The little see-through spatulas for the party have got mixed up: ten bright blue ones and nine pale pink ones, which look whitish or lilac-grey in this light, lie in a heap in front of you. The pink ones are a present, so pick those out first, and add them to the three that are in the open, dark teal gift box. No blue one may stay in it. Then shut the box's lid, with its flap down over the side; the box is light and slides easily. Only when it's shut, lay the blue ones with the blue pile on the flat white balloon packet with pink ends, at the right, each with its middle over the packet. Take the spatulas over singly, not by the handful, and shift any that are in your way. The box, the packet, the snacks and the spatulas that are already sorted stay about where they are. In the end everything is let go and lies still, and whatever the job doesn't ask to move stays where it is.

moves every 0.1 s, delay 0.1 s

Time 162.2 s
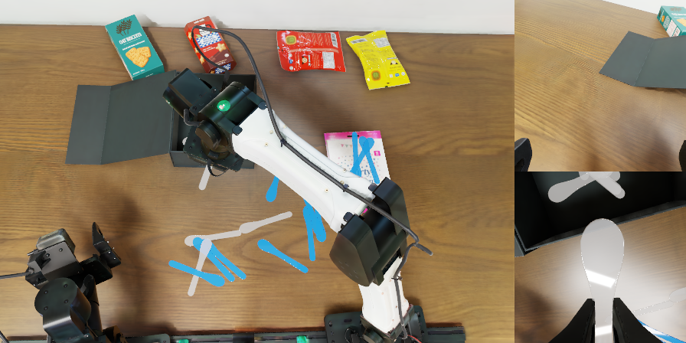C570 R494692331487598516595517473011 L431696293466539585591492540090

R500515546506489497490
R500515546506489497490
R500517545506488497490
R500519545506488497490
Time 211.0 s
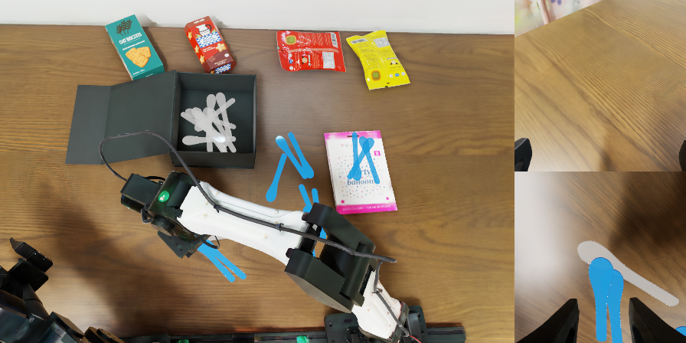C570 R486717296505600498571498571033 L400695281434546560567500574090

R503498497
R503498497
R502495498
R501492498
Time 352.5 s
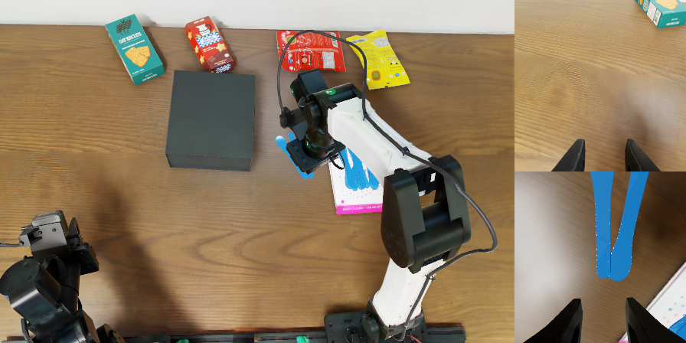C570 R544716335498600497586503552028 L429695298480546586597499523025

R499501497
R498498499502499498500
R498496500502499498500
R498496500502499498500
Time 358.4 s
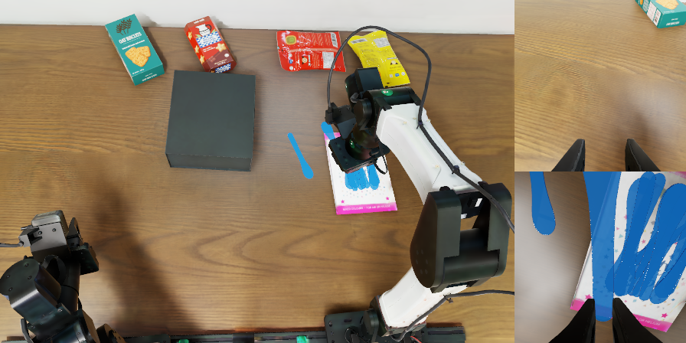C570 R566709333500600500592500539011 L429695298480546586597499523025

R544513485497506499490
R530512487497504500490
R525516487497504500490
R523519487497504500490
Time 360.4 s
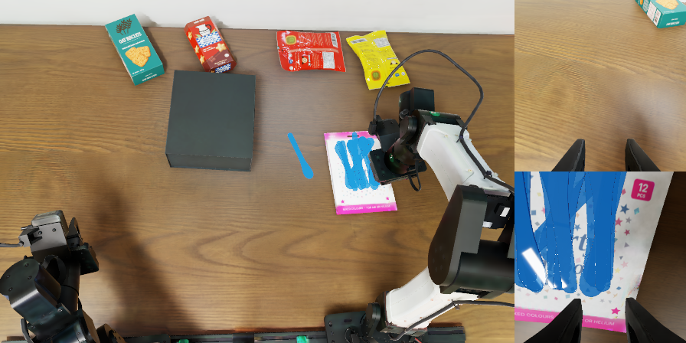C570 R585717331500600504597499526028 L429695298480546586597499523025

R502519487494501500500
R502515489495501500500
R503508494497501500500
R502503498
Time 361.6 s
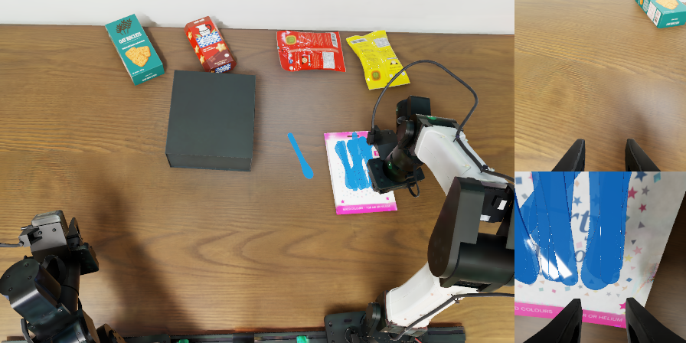C570 R585721325499600493597503525028 L429695298480546586597499523025

R488443527510497499500
R477457529510496499500
R468469527508496499500
R463480526507496499500
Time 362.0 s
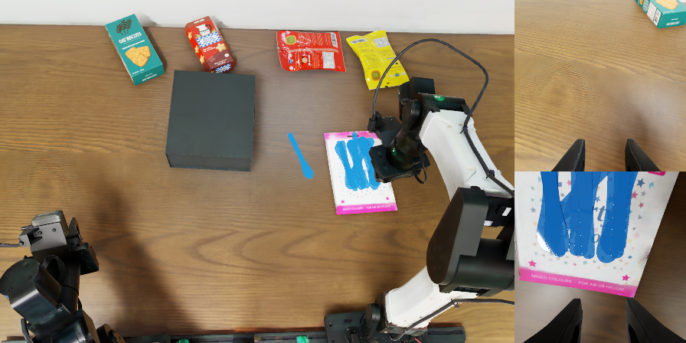C570 R582709328499600494596502529028 L429695298480546586597499523025

R462487525505498500500
R461494524503499500500
R461496523502499500500
R461495523
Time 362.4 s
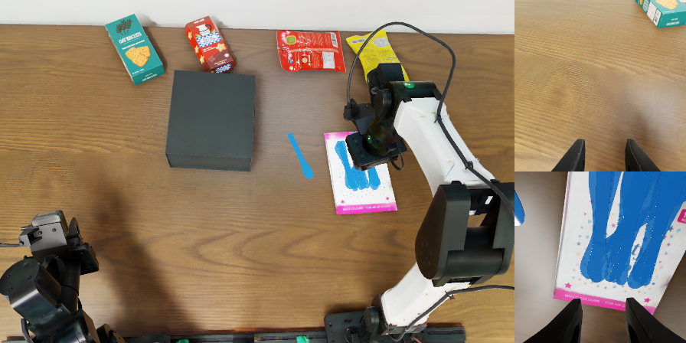C570 R570708335500600496594501534028 L429695298480546586597499523025

R461494524503499500500
R460494524503499500500
R459494523503499501500
R459495522503499501500
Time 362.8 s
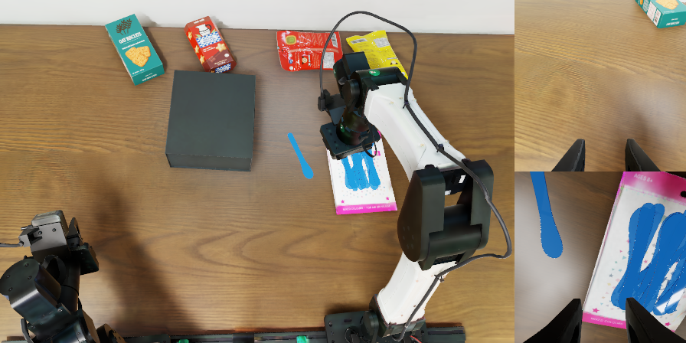C570 R559709341501600496593501536028 L429695298480546586597499523025

R459495522503498501500
R462498521503498501500
R466500518503499501500
R472500514
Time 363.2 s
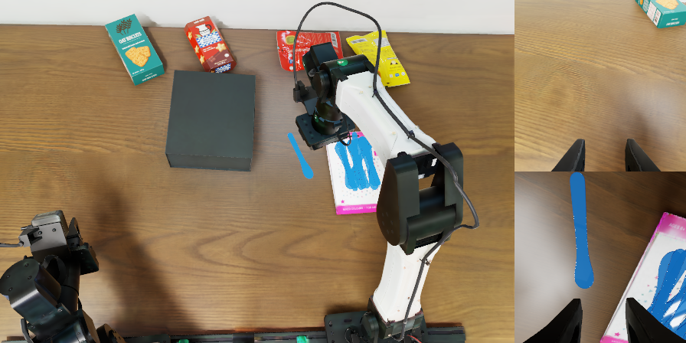C570 R548711346501600496592500539028 L429695298480546586597499523025

R481502508
R488503504
R492504501
R494506496
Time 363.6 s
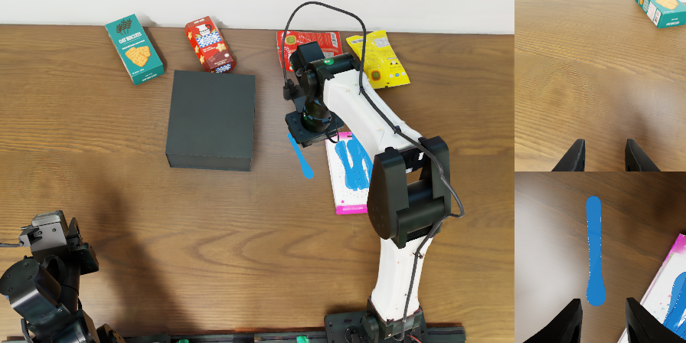C570 R544713348501600498592500539028 L429695298480546586597499523025

R494506494
R494505495
R494504495
R494503495
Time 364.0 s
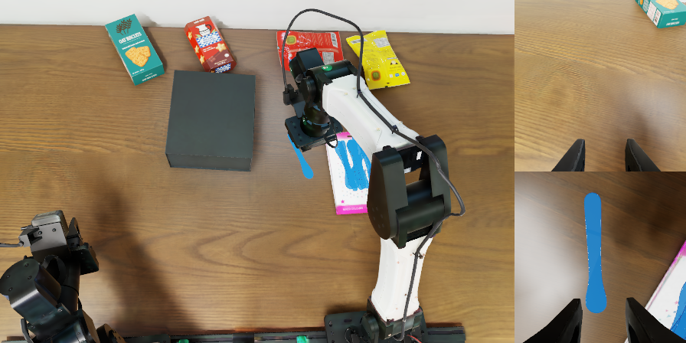C570 R544717347501600497592500539028 L429695298480546586597499523025

R494499496
R493496498
R492494500
R492493500
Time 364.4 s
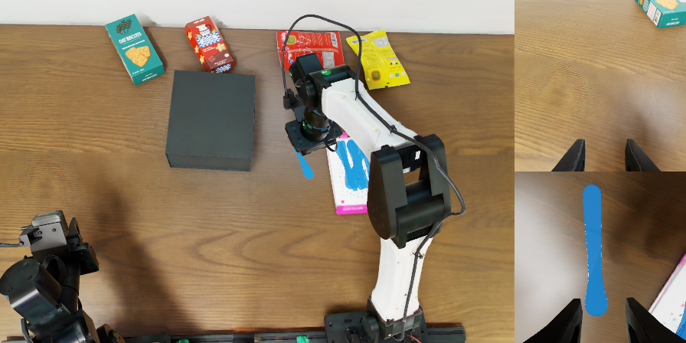C570 R545719346501600496592500539028 L429695298480546586597499523025

R492493500
R492493500
R494493500
R496493501
R498494502
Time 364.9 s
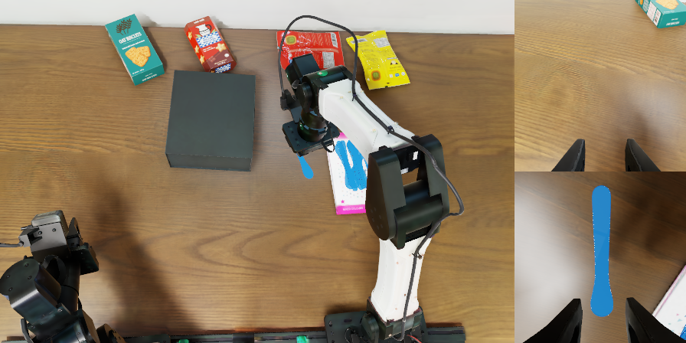C570 R543719346501600496592500539028 L429695298480546586597499523025

R499494502
R499494502
R499495501
R499498501
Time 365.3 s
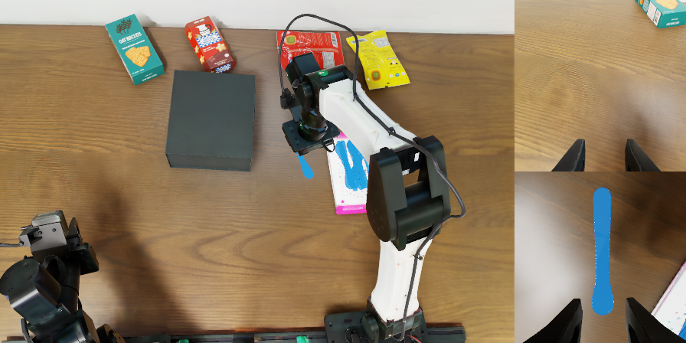C570 R543718346501600498592500539028 L429695298480546586597499523025

hold
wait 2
R500514499
R500527498
R502535493
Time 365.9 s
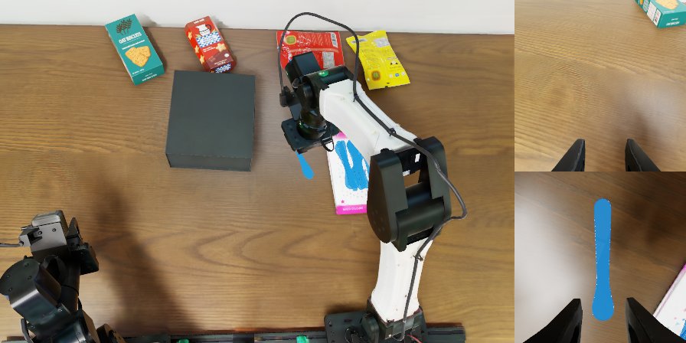C570 R542718347500600501592500539028 L429695298480546586597499523025

R503536491496500498500
R503532492495500498500
R504531491494500498500
R504527490494500498500
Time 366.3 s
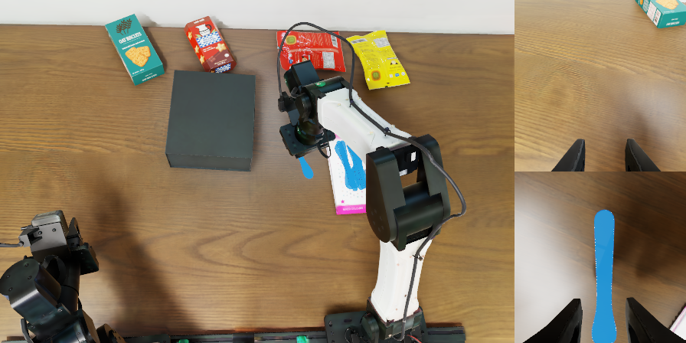C570 R542724348499600504592500539028 L429695298480546586597499523025

R504523490494500498500
R504520491494500498500
R504519491494500498500
R504519491494500498500
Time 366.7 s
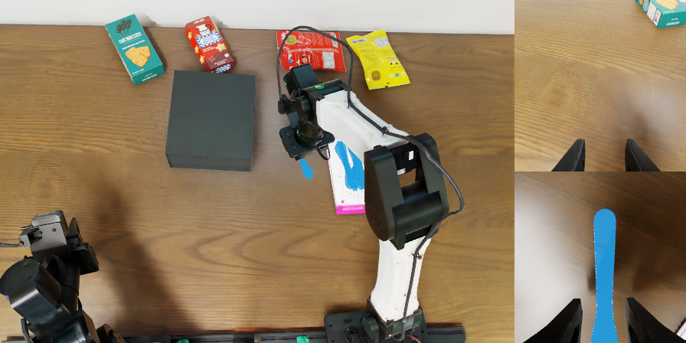C570 R542726348499600503592500539028 L429695298480546586597499523025

R504519491494500497500
R504516493495500498472
R502509495497500499472
R501507496498500499491
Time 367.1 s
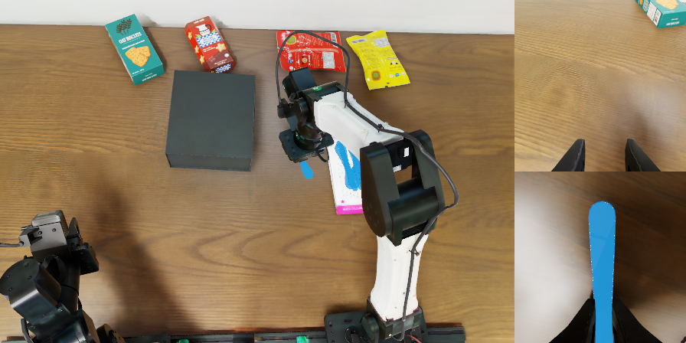C570 R543729346500600500592500539011 L429695298480546586597499523025

R502507496498500499491
R501496498498500499491
R501484499
R500470501
R497455509
R495445515506500502491
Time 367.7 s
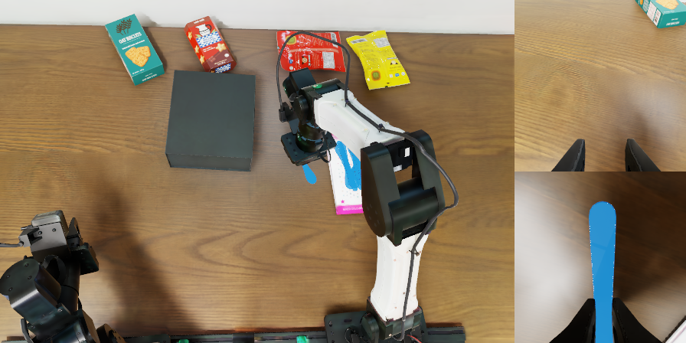C570 R544726343503600493592500539011 L429695298480546586597499523025

R494438516507500503491
R494448516509500503491
R494460517510500504491
R495472513509500503491
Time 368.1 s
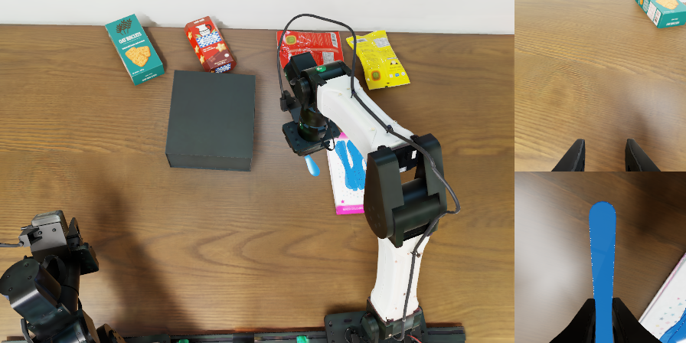C570 R543716344503600492592500539011 L429695298480546586597499523025

R496476510507500503491
R496476510507500503491
R496477510507500503491
R497479509506500502491
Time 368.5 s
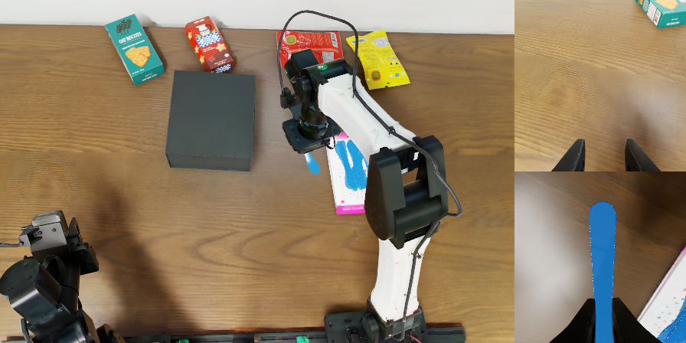C570 R543714345502600494592500539011 L429695298480546586597499523025

R498485506504500501491
R499494503
R500500500
hold
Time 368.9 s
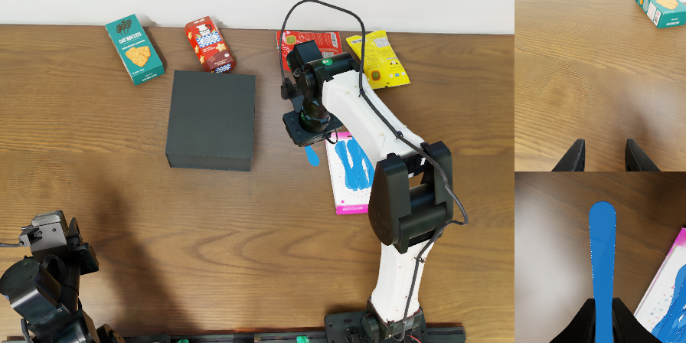C570 R542710347501600499592500539011 L429695298480546586597499523025

hold
R514502497500502500491
R527503495500503500491
R539504491499504500491
R547507490498505500491
R547510489498504500491
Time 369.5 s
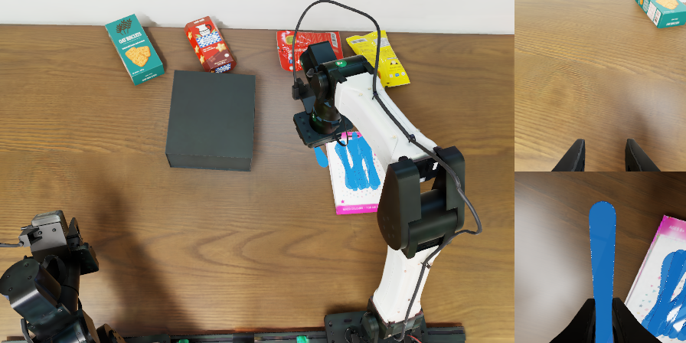C570 R549709346500600500594500535011 L429695298480546586597499523025

R546511488498503499491
R545511487498502499491
R545511487498502499491
R531509488
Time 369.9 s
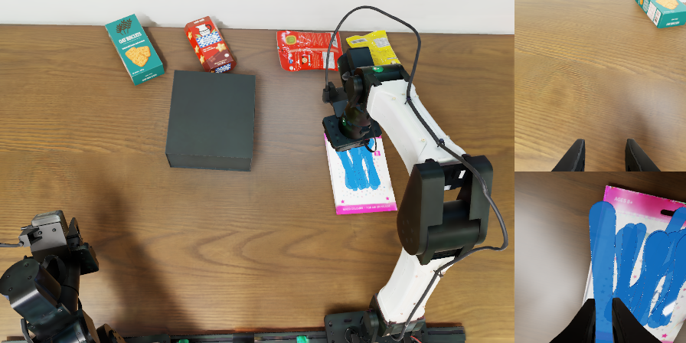C570 R563710344500600500596500529011 L429695298480546586597499523025

R526514489497501500491
R523518490
R525520489497502500491
R519516489497501500491
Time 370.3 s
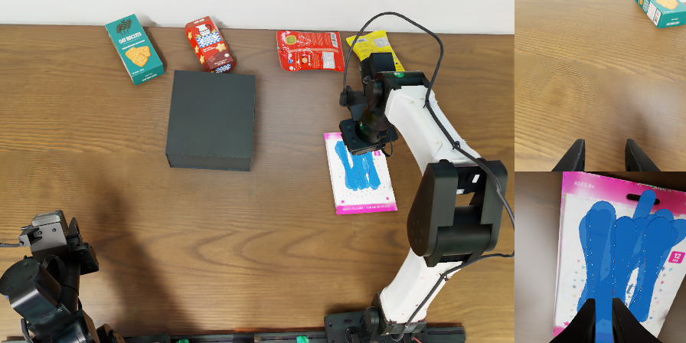C570 R571712344500600501596500527011 L429695298480546586597499523025

R513517490
R509519491497500500491
R508520490497501500491
R508520489496501500491
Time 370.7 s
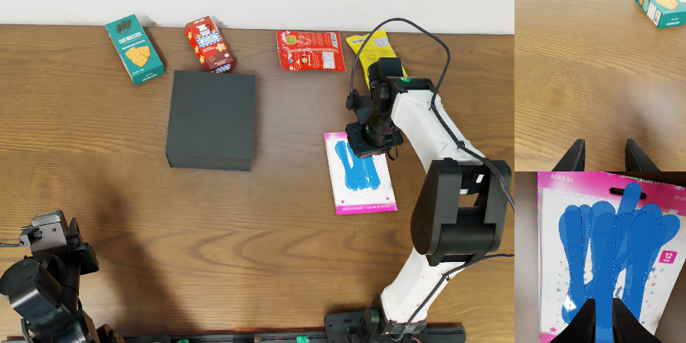C570 R574714343500600501596500526011 L429695298480546586597499523025

R508521489496501500491
R508521489496501500491
R507520489495501500491
R507520488495501500491
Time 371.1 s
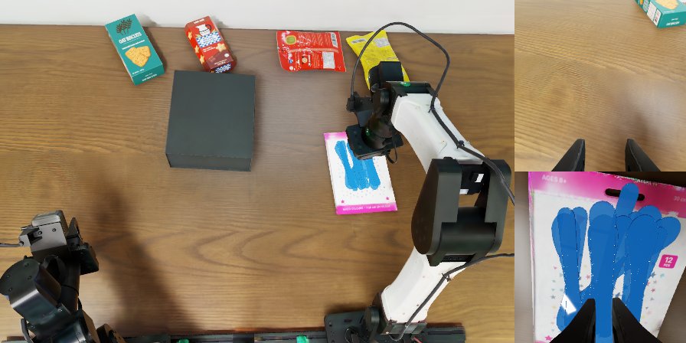C570 R575717343500600502597499526011 L429695298480546586597499523025

R506520489495501500491
R506520488495501500519
R506519488494500500519
R506518488494500500513
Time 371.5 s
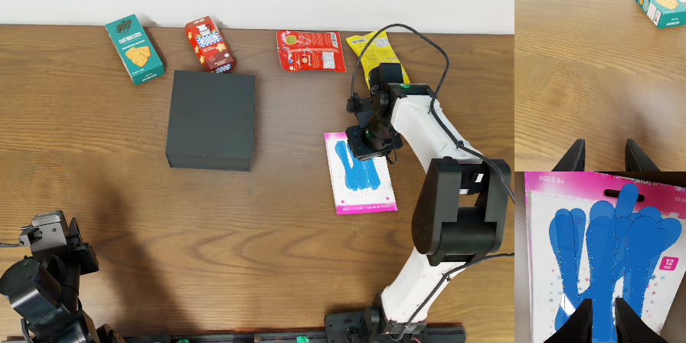C570 R575717344500600503597499525021 L429695298480546586597499523025

R506518488494500500500
R506518488494501500500
R506518488494501500500
R504515490495500500500
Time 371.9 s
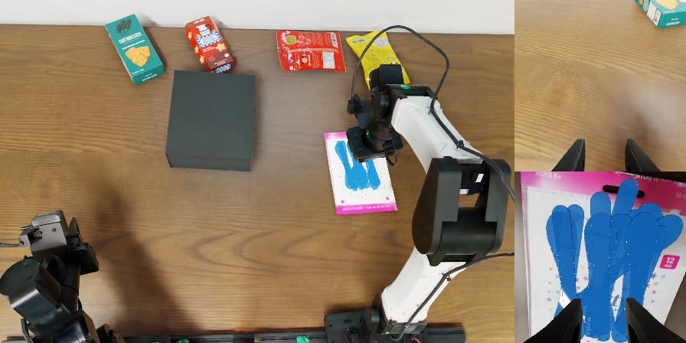C570 R576719343500600502597499525028 L429695298480546586597499523025

R502511494497500500500
R501505497
R501502499
hold
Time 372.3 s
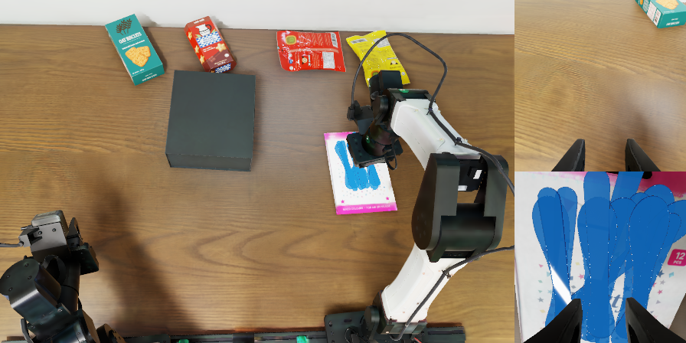C570 R576722341500600499597500525028 L429695298480546586597499523025

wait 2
R500476500
R500452500
R498436503
R496428511510500500500
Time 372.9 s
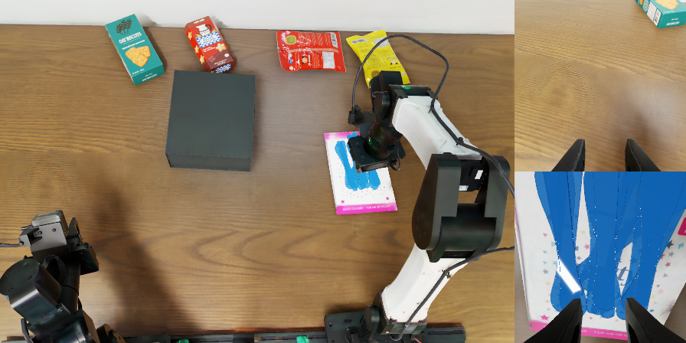C570 R576717336500599490597502525028 L429695298480546586597499523025

R493438506516500501500
R491452501521501502500
R489465493524502504508
R486475484524503505508
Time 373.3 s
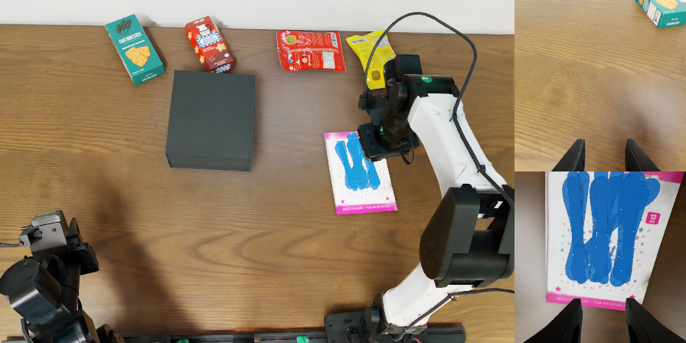C570 R576702337500600505597499525030 L429695298480546586597499523025

R483481480524503506508
R481483478524503507500
R480485476524502507506
R480487475523502508505
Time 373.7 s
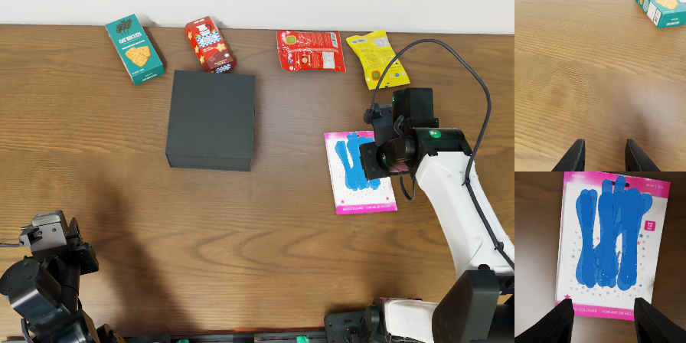C570 R574698331497594533598496521040 L429695298480546586597499523025

R480488474523502508507
R481489475523503508505
R481490474524503508506
R484491475524504507500
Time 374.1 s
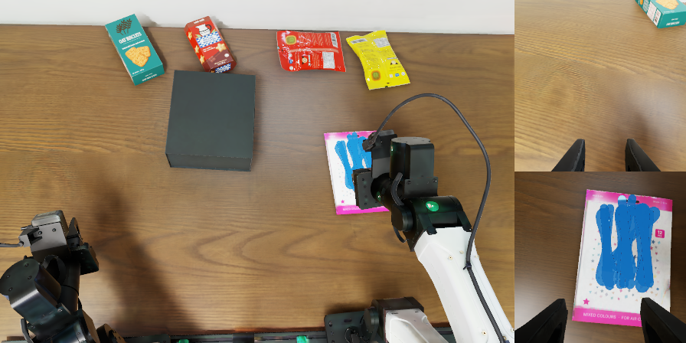C570 R568696323491581558598497519049 L429695298480546586597499523025

R491493484515504505500
R494493487514505504505
R494492488515505504505
R494494485515505504500
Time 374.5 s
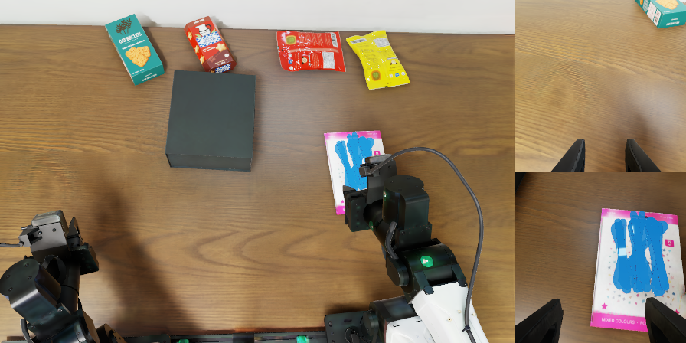C570 R564695317488568572598498519055 L429695298480546586597499523025

R499491493511505503500
R500493495509505503505
R499494494509505503505
R498493493510504503500
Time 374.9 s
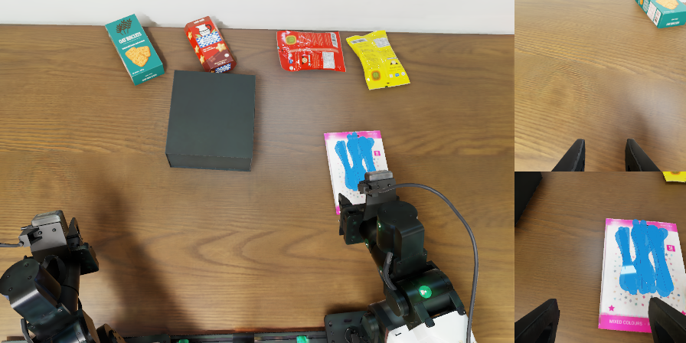C570 R562694313487559580599498517059 L429695298480546586597499523025

R499492493510504503500
R500492494510505503500
R500492494511505503500
R502493496508505503500
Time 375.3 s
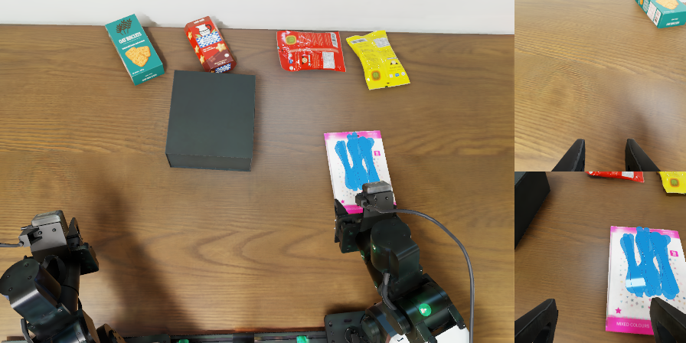C570 R560693311486551585599498517060 L429695298480546586597499523025

R504493499506505502500
R504493500504504502500
R502495500503503502500
R501494500503502502500
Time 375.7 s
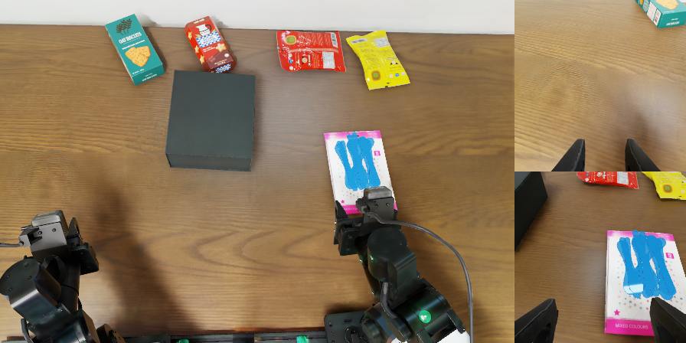C570 R561693310489548587599498514060 L429695298480546586597499523025

R500495500502501502500
R500495500
R500497500
R500497500
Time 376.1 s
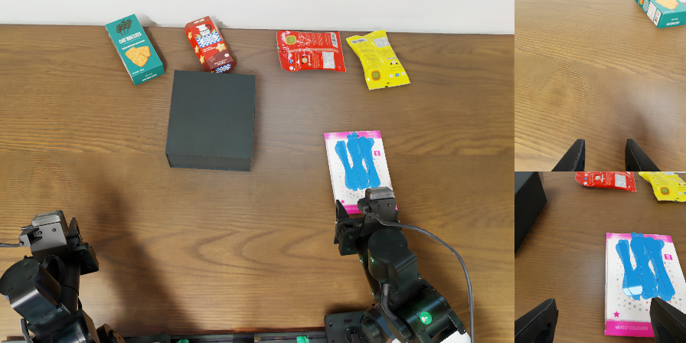C570 R561692310489547588599499513060 L429695298480546586597499523025

R499498500
hold
hold
hold
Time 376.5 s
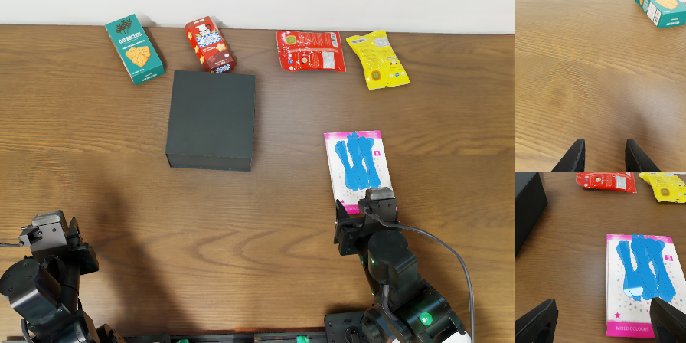C570 R561692310489546588599500513060 L429695298480546586597499523025

hold
hold
hold
hold
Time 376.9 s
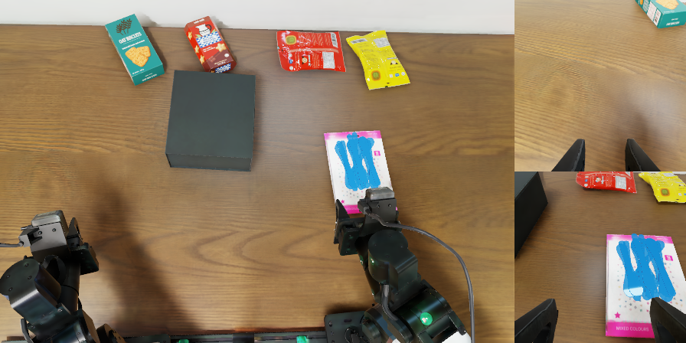C570 R561692310489546588599500513060 L429695298480546586597499523025

hold
hold
hold
hold
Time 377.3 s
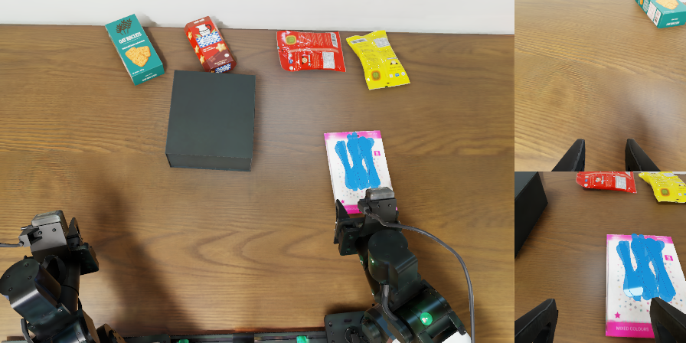C570 R561692310489546588599500513060 L429695298480546586597499523025

hold
hold
hold
hold
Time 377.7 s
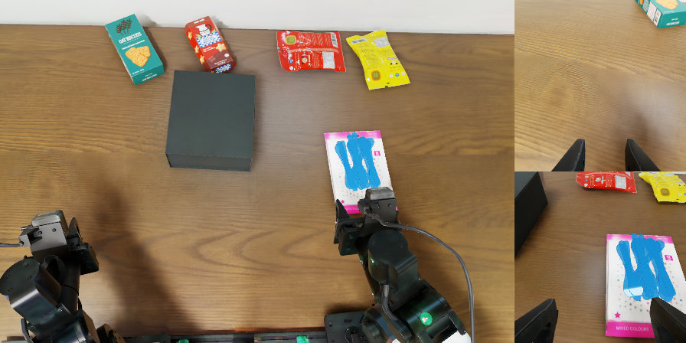C570 R561692310489546588599500513060 L429695298480546586597499523025

done
